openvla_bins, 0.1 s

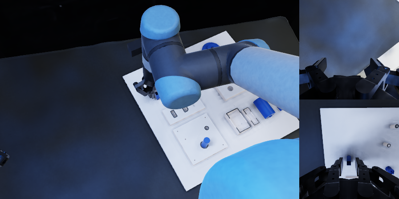R 21 -25 792, 0 43 90, 89 -41 19, 26. L -275 76 456, 1 44 90, 86 45 -23, 85. Camera 748, 0 -44 -90

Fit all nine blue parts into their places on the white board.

128 128 129 128 128 128 78 128 128 128 128 128 128 255
